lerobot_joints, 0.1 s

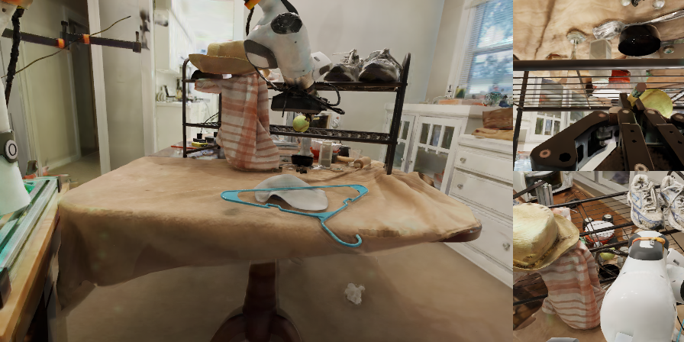R joints 4 33 1 -97 82 157 -104, 796 103 205, 63 47 -62, -59 81 1, 7. Camera 225 -654 241, 44 86 -24, 89 -44 6
{"j1.pos": 4.0, "j2.pos": 33.0, "j3.pos": 1.4, "j4.pos": -96.8, "j5.pos": 82.3, "j6.pos": 156.7, "j7.pos": -103.6, "grip.pos": 7}

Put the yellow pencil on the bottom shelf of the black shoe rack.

{"j1.pos": 7.5, "j2.pos": 45.6, "j3.pos": 0.0, "j4.pos": -80.3, "j5.pos": 75.9, "j6.pos": 159.0, "j7.pos": -93.3, "grip.pos": 0}
